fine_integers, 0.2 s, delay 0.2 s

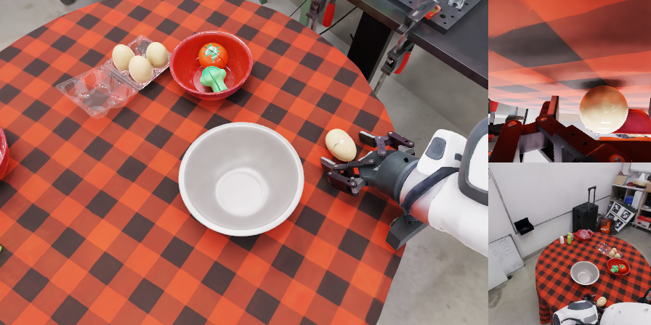R 430 148 18, -13 -82 -55, 99 -16 0, 88. Camera 786 261 599, -32 -32 -89, -73 69 1
42967,14840,1763,17721,15156,-9543,8757

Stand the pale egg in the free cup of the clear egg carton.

42746,14579,1943,17733,15158,-9546,3352
